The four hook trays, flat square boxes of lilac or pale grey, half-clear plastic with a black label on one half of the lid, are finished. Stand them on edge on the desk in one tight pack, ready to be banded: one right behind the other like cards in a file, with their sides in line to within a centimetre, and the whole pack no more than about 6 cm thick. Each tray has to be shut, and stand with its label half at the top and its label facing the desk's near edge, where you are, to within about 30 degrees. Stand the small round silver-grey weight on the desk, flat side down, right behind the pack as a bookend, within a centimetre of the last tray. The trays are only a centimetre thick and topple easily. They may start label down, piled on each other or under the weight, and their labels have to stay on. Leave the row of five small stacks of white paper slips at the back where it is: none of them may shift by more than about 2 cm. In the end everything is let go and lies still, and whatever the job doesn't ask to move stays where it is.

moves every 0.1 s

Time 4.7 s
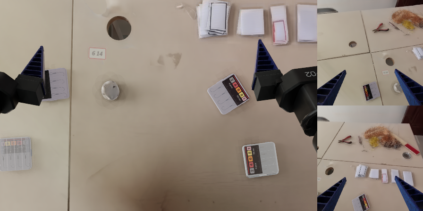C586 R549620283488557582599502513104e558618178 L445624283516558580598498482104e429619176

L507510495497501501463
L513519491495502502463
L525536483490504503476e490499496
L533547478486506504495e487498498
L537554474485507506500
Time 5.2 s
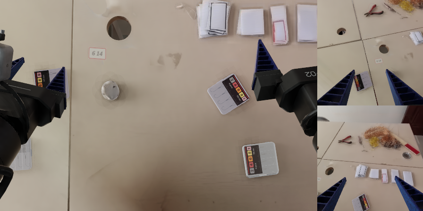C586 R549620283488557582599502513104e558618178 L455639276517571568597499476067e428618175

L538554474485507506500
L538552474485507505500e500499509
L534548477486506505500e495498515
L523536484490505505500
L517524489493503503500
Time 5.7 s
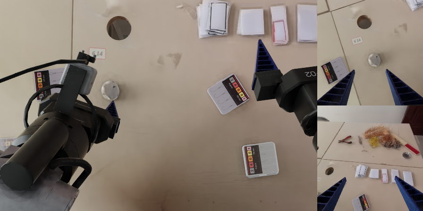C586 R549620283488557582599502513104e558618178 L472662265517586549594500467067e429618179

L509511495497501501500e495498508
L503503498e491498506
L498500501
hold
hold
L502507504
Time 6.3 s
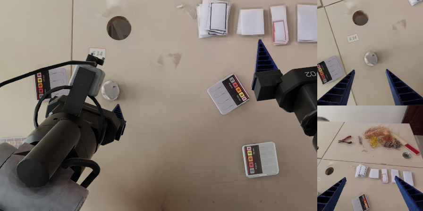C586 R549620283488557582599502513104e558618178 L473665265517587547594500466067e428618181

L504514507
L505524509e493497512
L508529512e492496517
L503525511
L502518508
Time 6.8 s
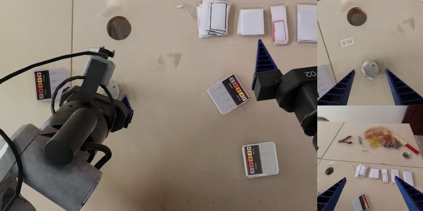C586 R549620283488557582599502513104e558618178 L476676270517586547594500466067e427617186

L501509504
L502503501e496498505
L502500500e495498504
hold
hold
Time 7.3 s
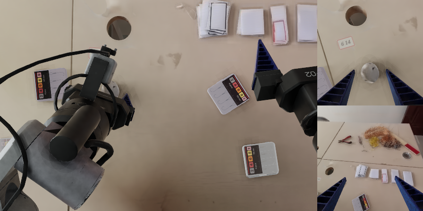C586 R549620283488557582599502513104e558618178 L476677270517587547594500466067e426616188

hold
L500500500500500500460
L500500500500500500460
L500500500500500500460
L500500500500500500466
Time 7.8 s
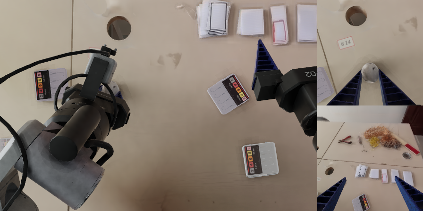C586 R549620283488557582599502513104e558618178 L476677270517587547594500466035e426616188

L500500500500500500466
L500500500500500500466
L501487501
L502473502
L523472525
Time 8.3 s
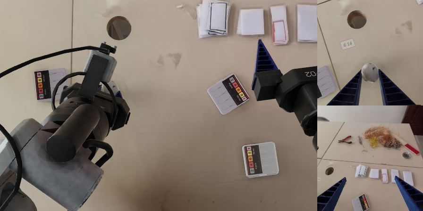C586 R549620283488557582599502513104e558618178 L476673270516587546594500466035e426616189

L541481543e527485551
L548489545501501499490e531479555
L541496542
L528512527
L517523516
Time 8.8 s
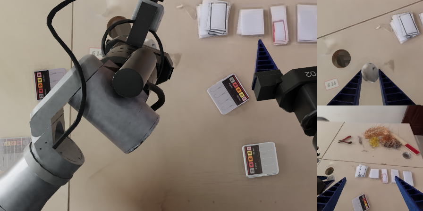C586 R549620283488557582599502513104e558618178 L496671291518586548594500466035e441608211

L504526505e502491513
L502518501e496492512
L497509502
L500502500
hold
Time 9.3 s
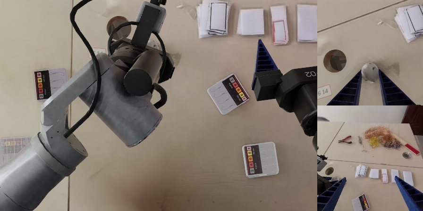C586 R549620283488557582599502513104e558618178 L497677292517586547594500466035e441606214

hold
L501500500500501500540
L501500500500501500540
L500500500500500500540
L499500500500500501527
L499500500500500501513
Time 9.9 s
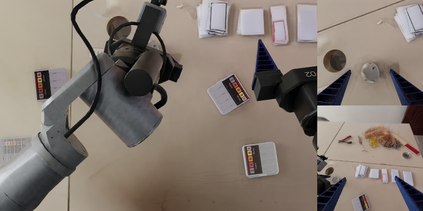C586 R549620283488557582599502513104e558618178 L497677292517586547594500465085e441606214

L501500500500500500505
hold
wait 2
L499488497
L498475495
L483473492494487495500
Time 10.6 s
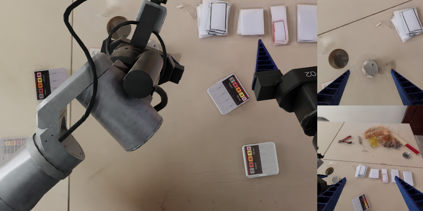C586 R549620283488557582599502513104e558618178 L497672290517587547594501465088e440605214

L469478488489474491500e478499501
L459488489486467489500e477499499
L458496491486466489500
L457501490485465489500
L457501489484465489500
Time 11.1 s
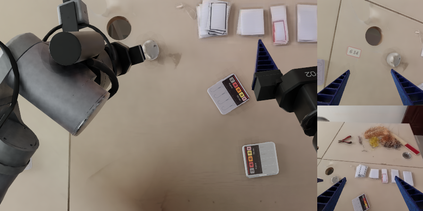C586 R549620283488557582599502513104e558618178 L476667283512595530592478532088e430606211

L458501490484464488500
L457501490485464488500
L456502489484464489500e477498495
L457501490484464489500e475496497
L455501491485464489500
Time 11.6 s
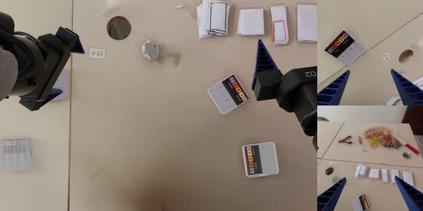C586 R549620283488557582599502513104e558618178 L455667277520597513546479587088e422606208

L457502489484464489500
L459502489485466489500
L462501490486469490500
L470501492489476493500e480495495
L479500495493484495500e481495496
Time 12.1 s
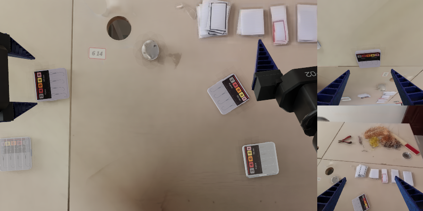C586 R549620283488557582599502513104e558618178 L438667272533594504492498600088e415606205

L489502497497493498500
L496501499
hold
hold
L501507499
L504514499
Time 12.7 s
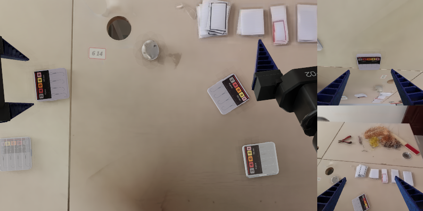C586 R549620283488557582599502513104e558618178 L437669272534594505488500599088e413605205

L508522498499501501500
L509525499
L508520499e502500501
L505514499e499500500
L500507499
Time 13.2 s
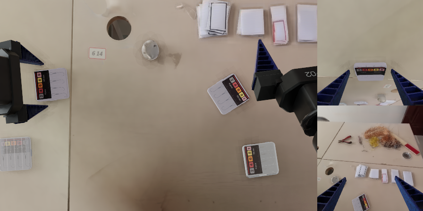C586 R549620283488557582599502513104e558618178 L440678272534594503488501599088e415606205

L500502500
hold
hold
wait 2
L499500500500500500460
L499500500500500500460
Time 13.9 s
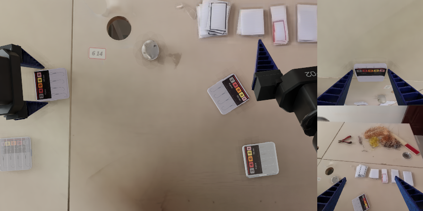C586 R549620283488557582599502513104e558618178 L440679272533594503488501599074e415606205

L500500500500500500460
L500500500500500500460
L500500500500500500460
L500500500500500500460
L500487500501500501490
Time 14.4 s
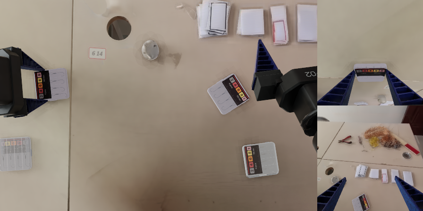C586 R549620283488557582599502513104e558618178 L440678272533594503488501599064e416606205

L501474500
L515471499511511510490
L529475497519521520490
L543480493522527523490
L542484493523527523490e501506489
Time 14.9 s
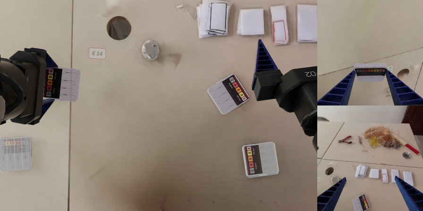C586 R549620283488557582599502513104e558618178 L451666272507597523520476595064e417610199

L543487491522527523490e502503494
L541488491522527524490
L544490492522527523490
L545492491522527523490
L544495491522527524490
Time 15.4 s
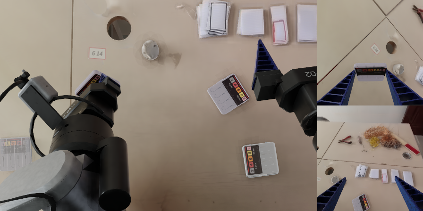C586 R549620283488557582599502513104e558618178 L471660270486577563573465559064e421612198

L544498490521527524490
L543501491521526524490
L541501492522526525490e522506496
L539505494520525524490e521506495
L535509496519522522490
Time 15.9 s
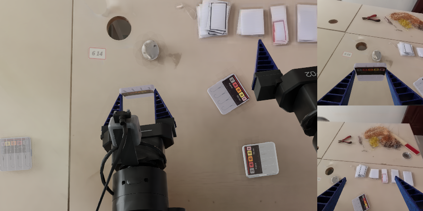C586 R549620283488557582599502513104e558618178 L492659268496541591599492508064e432614199

L521513508512513513490
L508519515503505505490
L500510512
L500502504
hold
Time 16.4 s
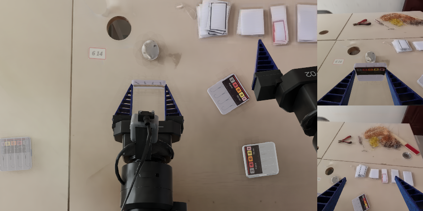C586 R549620283488557582599502513104e558618178 L496664272501535594600501499064e436613201

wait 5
L500500505
L500500509
L500500517
L501501521
L500501521
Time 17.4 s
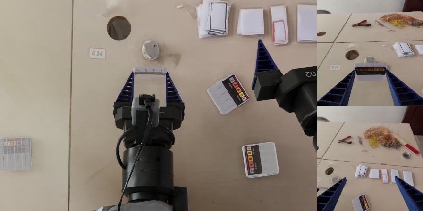C586 R549620283488557582599502513104e558618178 L496665278501535594600500499064e437612203

L500502519501499500490
L499504513
L500505507
L499504502
hold
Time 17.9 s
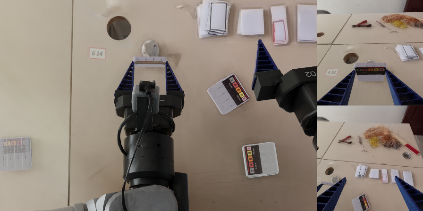C586 R549620283488557582599502513104e558618178 L496666283500534594600500500064e439611205

hold
hold
L500500500500500500525
L500500500500500500525
L500500500500500500521
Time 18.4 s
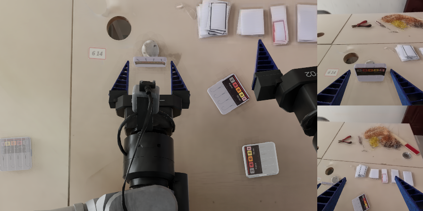C586 R549620283488557582599502513104e558618178 L496666283500534594600500500086e439611205

hold
hold
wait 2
L499496490
L499493480
L483495467492500500500
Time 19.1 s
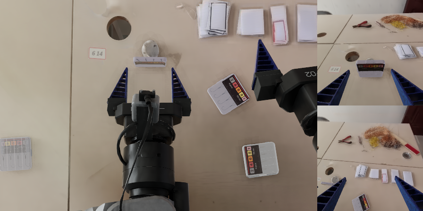C586 R549620283488557582599502513104e558618178 L495665278500536593600500500088e435611203

L467496461484500500500
L453497464477499499500
L449499467473499498500
L444497471473498498500
L445497470474499499500
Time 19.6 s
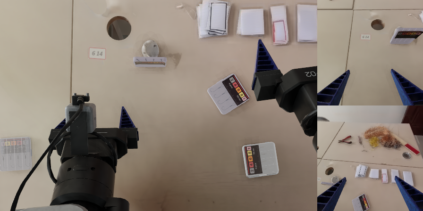C586 R549620283488557582599502513104e558618178 L469666258499574567600500502088e407603201

L444498471474499499500e450470491
L444499472473499499500e455467490
L443498473473498500500
L442498474474498500500
L446499477476498500500
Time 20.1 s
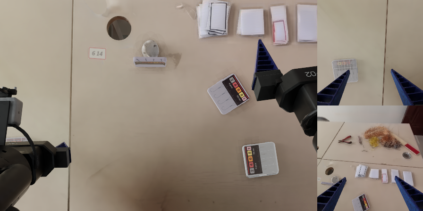C586 R549620283488557582599502513104e558618178 L441667241501598521600499503088e386585197

L448500479478498501500
L462500486485498501500
L472500492490498501500
L488500495495500500500
L495499501e500502498
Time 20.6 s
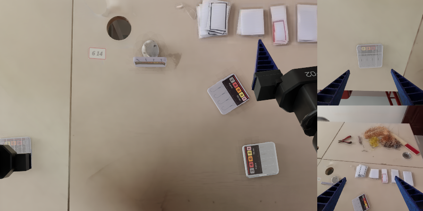C586 R549620283488557582599502513104e558618178 L426667235500600500600500505088e380576196

Le501504498
hold
hold
hold
L501507498500499501500
L501514496500499503500
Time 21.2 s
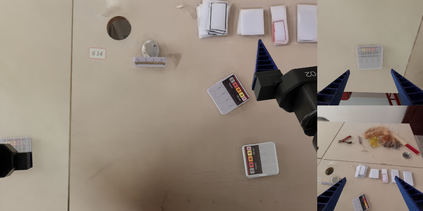C586 R549620283488557582599502513104e558618178 L427669235499600501600501505088e381578196

L500522495499499503500
L500525496
L499521498
L499515498
L499507500
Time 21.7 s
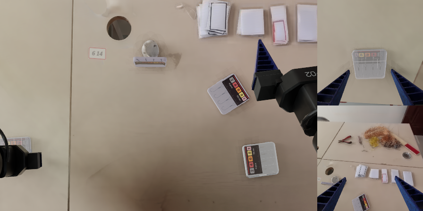C586 R549620283488557582599502513104e558618178 L427678234497600500600503506088e384583196

L499503499
hold
hold
R500500500500500500484 L500500500500499500460
R500500500500500500484 L500500500500499500460
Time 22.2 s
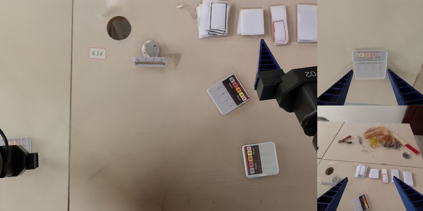C586 R549620283488557582599502513093e558618178 L426678233497600500600503506069e384584196

R500500500500500500491 L500500500500500500460
L500500500500500500460
L500500500500500500460
L500500500500500500460
R495501496498495502500 L500489500
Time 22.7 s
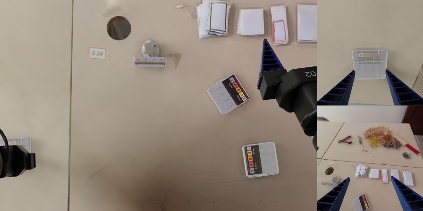C586 R548620283486557581599503515088e560617178 L427678233497600500600503506064e383583195

R490501491496491504500 L501477500
R486502485492484506500e539491506 L521467502505506489490
R479503479490478508500e549486509 L542464503509512477490
R480504476488475509500 L553467500511516471490
R476504474487473511500 L557470501512517469490
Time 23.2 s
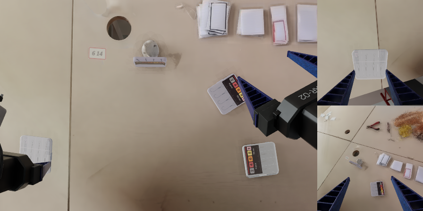C586 R536622272449565557584523549088e575612183 L445662234532594511594469486064e378575189

R477503475487473511500e531481519 L558472499512516468490
R476504474487472511500e531479521 L557473500512515468490e500511481
R475506474487472510500 L555474501511515469490e507525485
R473505473486472511500 L555474502510515469490
R484503485491484506500e511486518 L532485503506508482490
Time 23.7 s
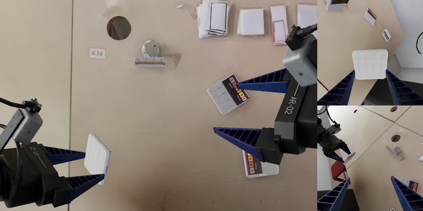C586 R523623258420559509546550574088e583604196 L475648235580560511557433452064e381584182

R485503486491484506500e511484519 L534484503507508481490
R478504475488475509500 L551475501511515471490
R476504476488475509500 L553475501509515469490
R478503479489478509500 L548477504509513472490
R484502484492484507500e493486524 L536483504507509480490
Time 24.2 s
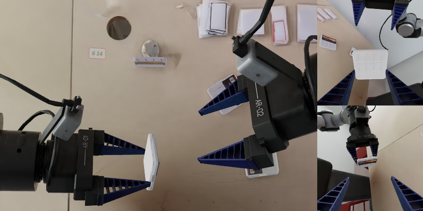C586 R514625247417547470510566574088e580599208 L497637235598518497511428431064e397603185

R489502489494489504500e500486518 L525488503504506487490e536523508
R497503495497495500500 L511495502502503494490e522513502
R499501499 L503498503
hold
hold
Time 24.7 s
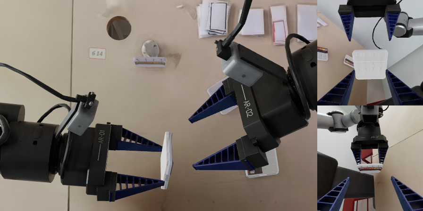C586 R511625244419542460501570571088e580596212 L503634236599507492500430429064e406609187

hold
R494503497
R489506494
R484510491
R481511490500499500500e504500497
R484509491e508496499
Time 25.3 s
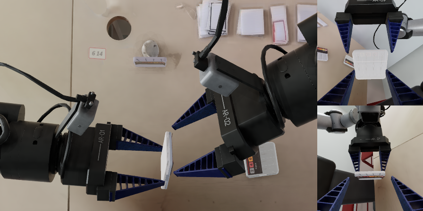C586 R504629241418542460501570571088e580597211 L503634236599507492499430428064e406609187

R490508492
R494503496
R498501498
hold
hold
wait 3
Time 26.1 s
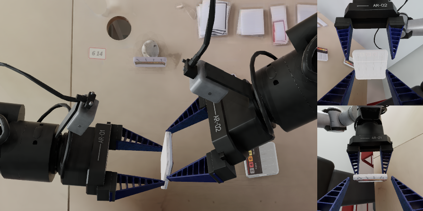C586 R503630240419542459500570572088e580597211 L503634236599507492499430428064e406609187

R500500500500500500460
R500500500500500500460
R500500500500500500460
R500500500500500500460
R500500500500500500460
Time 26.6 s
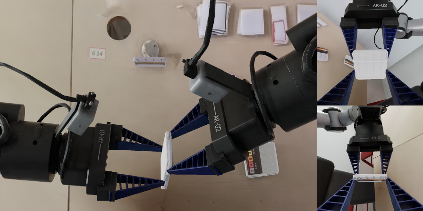C586 R503630240419542459500570572064e580597211 L503634236599507492499430428064e406609187

R500500500500500500460
hold
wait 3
L500500500500500500525
L500500500500500500525
L500500500500500500520
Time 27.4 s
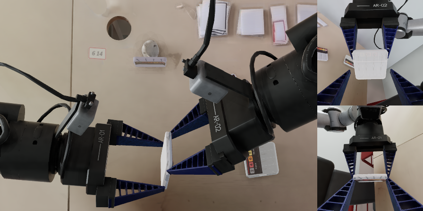C586 R503630240419542459500570572064e580597211 L503634236599507492499430428086e406609187

hold
hold
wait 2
L493499500
L486498501
R504501505501504498490 L473498505500498502500
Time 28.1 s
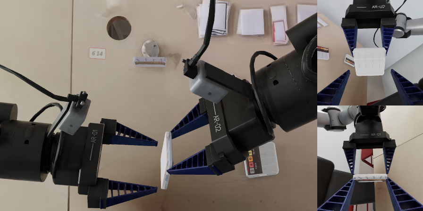C586 R503630240419542459500570572064e580597211 L500633236599507492499430428088e404608187

R507501510503507497490e519491495 L464499508500497505500e487495488
R503510516507518492490e528495480 L461500515502491514500e477488480
R497520519509526486490 L462498522504484520500
R493521517511529486490 L464496521506484522500
R492520519512530486490 L467498519505484523500
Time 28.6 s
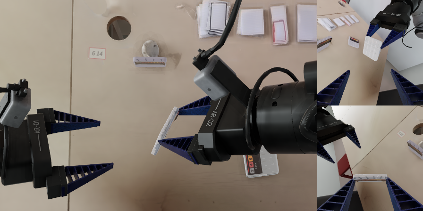C586 R503639252422562504547554570064e591597198 L478634246591539515538439430088e389597178

R490521515511530486490 L468497519505484523500
R490519513510527486490 L469497518505485522500
R490509506507516492490 L484497510503492512500
R490511506507515493490e473524488 L484497510503492512500
R496511509505514493490e474521489 L486500508502493510500
